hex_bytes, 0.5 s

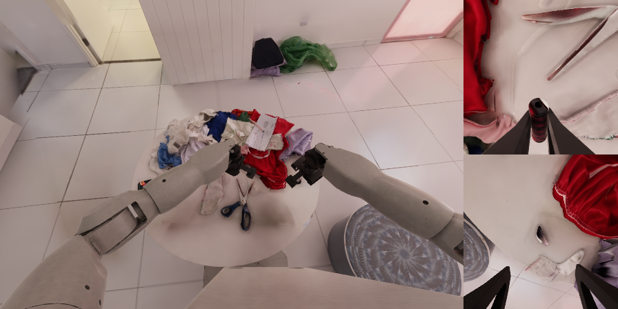R 295 765 304, 8 100 5, -58 1 82, 65. L 1 820 351, 8 100 2, -52 6 -85, 16. Base. Head 0 62. Camera 894, -2 88 47, 100 2 0

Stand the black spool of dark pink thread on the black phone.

8008008008008008004466C89D66E99349CE55EFCA800800800800800
